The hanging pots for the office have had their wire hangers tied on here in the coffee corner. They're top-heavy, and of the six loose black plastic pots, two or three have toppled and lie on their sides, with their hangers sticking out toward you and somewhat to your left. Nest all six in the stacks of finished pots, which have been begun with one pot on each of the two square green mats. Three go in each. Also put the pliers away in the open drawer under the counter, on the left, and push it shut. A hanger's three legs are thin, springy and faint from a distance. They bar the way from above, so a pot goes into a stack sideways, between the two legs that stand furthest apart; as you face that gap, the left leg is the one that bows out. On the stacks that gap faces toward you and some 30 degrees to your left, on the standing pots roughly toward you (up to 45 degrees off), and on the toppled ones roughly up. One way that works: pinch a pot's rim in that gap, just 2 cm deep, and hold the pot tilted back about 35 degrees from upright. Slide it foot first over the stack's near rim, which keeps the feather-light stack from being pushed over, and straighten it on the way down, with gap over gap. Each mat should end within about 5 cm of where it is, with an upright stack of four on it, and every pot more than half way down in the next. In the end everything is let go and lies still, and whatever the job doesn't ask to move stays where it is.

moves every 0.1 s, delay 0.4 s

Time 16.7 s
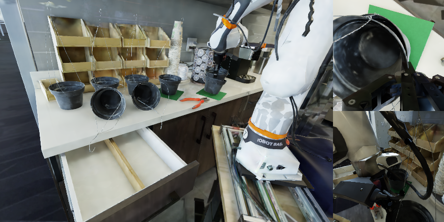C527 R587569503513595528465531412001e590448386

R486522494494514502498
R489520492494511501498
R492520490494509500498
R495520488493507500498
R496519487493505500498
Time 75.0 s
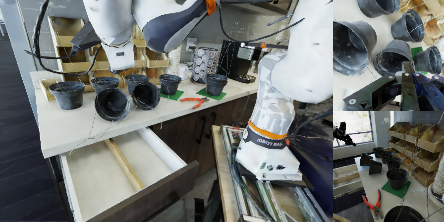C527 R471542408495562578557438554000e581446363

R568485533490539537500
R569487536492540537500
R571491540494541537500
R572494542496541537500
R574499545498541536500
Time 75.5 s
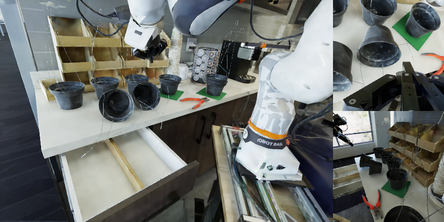C527 R495536419503570572595476518000e603446362

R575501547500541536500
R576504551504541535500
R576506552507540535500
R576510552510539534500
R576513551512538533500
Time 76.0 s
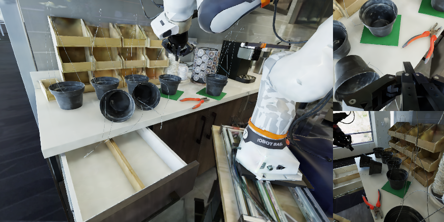C527 R523536436514574566592516463000e621451356

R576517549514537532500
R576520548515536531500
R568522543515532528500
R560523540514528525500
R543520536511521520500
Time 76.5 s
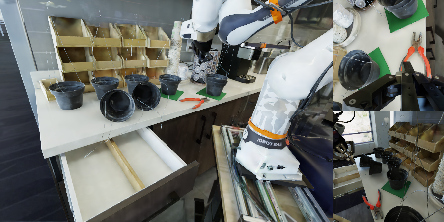C527 R554542457523571567549551429000e629456346

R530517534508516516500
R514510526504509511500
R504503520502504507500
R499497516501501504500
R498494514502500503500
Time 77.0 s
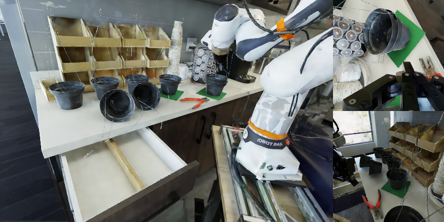C527 R578550469529566570505571430000e625455341

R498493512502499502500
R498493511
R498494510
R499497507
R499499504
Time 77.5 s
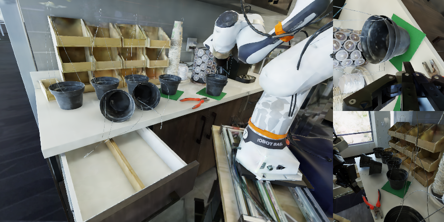C527 R579553472529566569499573431000e622453345

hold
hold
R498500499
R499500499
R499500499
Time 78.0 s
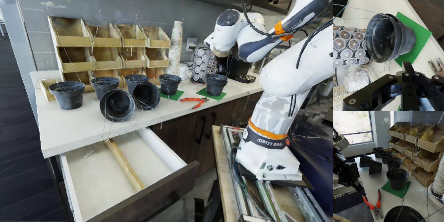C527 R579551474528566570499573432000e622452346

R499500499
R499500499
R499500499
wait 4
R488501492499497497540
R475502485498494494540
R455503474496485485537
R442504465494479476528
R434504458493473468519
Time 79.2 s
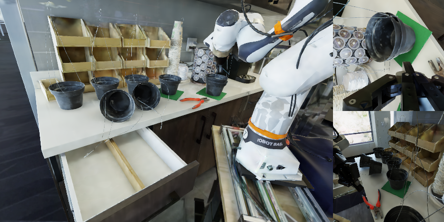C527 R578551474527566570499573432002e621452347

R433504456493470464510
R435505454493468461500
R438505454493467459500
R439504454494467458500
R439503454495467458500
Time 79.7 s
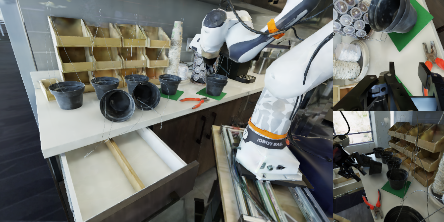C527 R556551464522562575536566434040e620451351

R439503453496468458500
R439504452496468457500
R439505451498468457500
R439506450499469457500
R440507450500469457500
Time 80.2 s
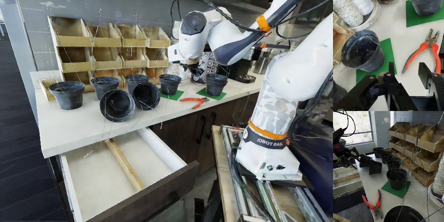C527 R531552446515557581586533461040e612448358

R440508450501470457500
R440508451503470457500
R440509451504471457500
R440511453505471456500
R440512455507471456500
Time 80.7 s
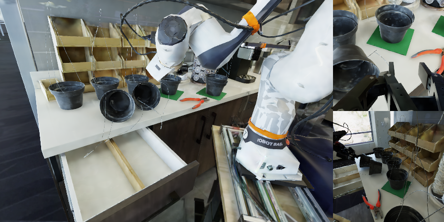C527 R506553427504551586599485504040e597445362

R440513460508471457500
R439514465510471458500
R443516474511473461500
R448518482511476464500
R459522491510481470500
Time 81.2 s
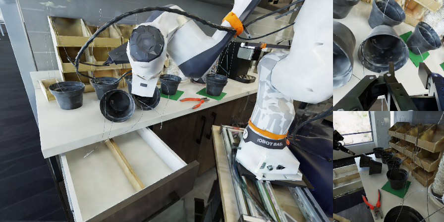C527 R483556409492546588570440538040e579446362

R468524498509485475500
R481518501506491483500
R490511502504496489500
R496504502503499494500
R499499503502500496500
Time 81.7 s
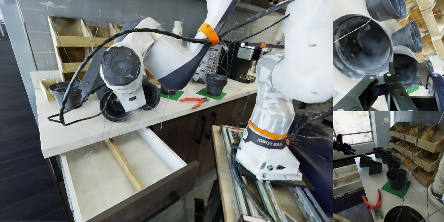C527 R465562402481542589527415546040e564450362

R500498503502501496500
R501498502501501496500
R501499502501501497500
R502501501
R503502500
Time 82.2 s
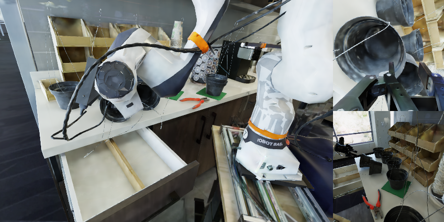C527 R462565402480541589519412544040e558453362

R503502499
R502502499
R502501499
hold
hold
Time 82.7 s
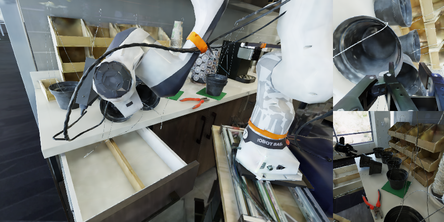C527 R462564403481539590517411543040e557453362

hold
hold
R498504512499497500500
R495508524499494500500
R492512533498493500500
